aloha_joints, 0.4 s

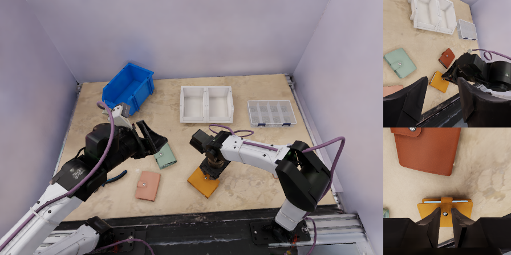R joints 46 100 64 -51 10 89, 215 -75 40, 16 -8 -98, -69 -72 -5, 19. L joints -35 53 53 -25 1 -42, 247 102 267, 73 -53 -42, -20 -76 62, 55. Camera -90 3 864, 54 -2 -84, -5 -100 -1
[-0.607, 0.925, 0.926, -0.431, 0.013, -0.733, 0.65, 0.796, 1.739, 1.121, -0.888, 0.173, 1.560, 0.23]

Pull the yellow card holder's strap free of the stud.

[-0.785, 1.046, 0.862, -0.376, -0.061, -0.990, 0.51, 0.710, 1.572, 0.944, -0.952, 0.166, 1.620, 0.00]
